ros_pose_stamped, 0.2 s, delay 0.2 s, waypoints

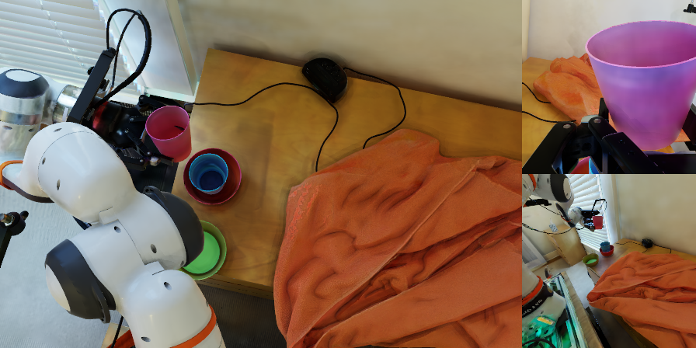R 452 248 203, -1 -100 -3, -98 1 20, 63. Camera 196 6 1338, 22 7 -97, 30 -95 0
pose: {position: {x: 0.4523, y: 0.2483, z: 0.2029}, orientation: {x: 0.554, y: -0.458, z: 0.436, w: 0.542}}
gripper: {position: 0.0629}

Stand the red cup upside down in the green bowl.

pose: {position: {x: 0.4467, y: 0.2528, z: 0.2009}, orientation: {x: 0.684, y: -0.231, z: 0.173, w: 0.670}}
gripper: {position: 0.0235}
